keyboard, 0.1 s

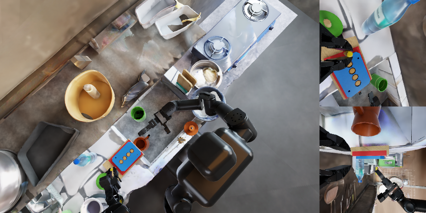R -139 1296 47, -79 0 -62, 0 -100 0, 39. L -300 1206 -182, -23 77 60, 93 0 36, 16. Camera 1472, 0 98 19, 100 0 0

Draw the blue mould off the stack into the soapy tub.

R> w1 L> x16
